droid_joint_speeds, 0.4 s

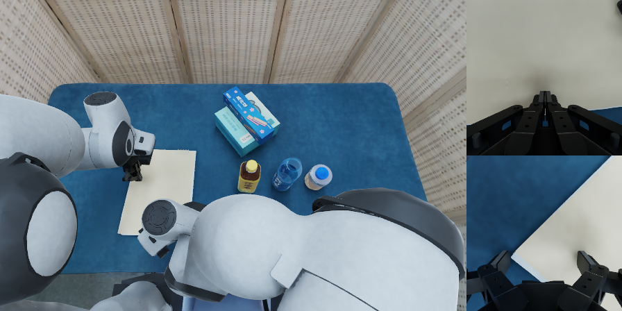R joints 48 21 9 -144 -19 168 -106, 233 161 12, 5 5 -100, 68 72 7, 85. L joints -9 14 17 -144 -2 141 53, 383 319 37, -28 1 -96, -96 -3 28, 1. Camera 154 5 838, 37 0 -93, 5 -100 2

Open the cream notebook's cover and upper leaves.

[0.00, 0.00, 0.00, 0.00, 0.00, 0.00, 0.00, 0.00, 0.01, 0.05, -0.02, -0.01, -0.02, 0.05, 0.01, 1.00]
